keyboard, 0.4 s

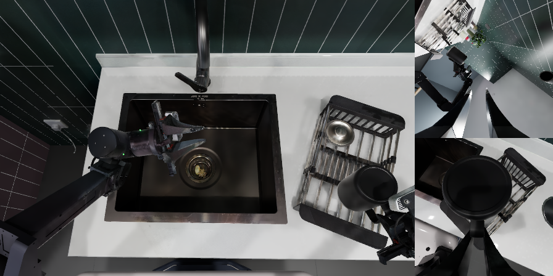R 364 576 52, -18 82 54, 92 -5 39, 18. L -26 530 218, 98 -17 8, -17 -69 71, 28. Camera 758, -1 93 37, 100 1 0

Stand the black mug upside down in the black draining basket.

R> d4 f6 w1 q4 x18
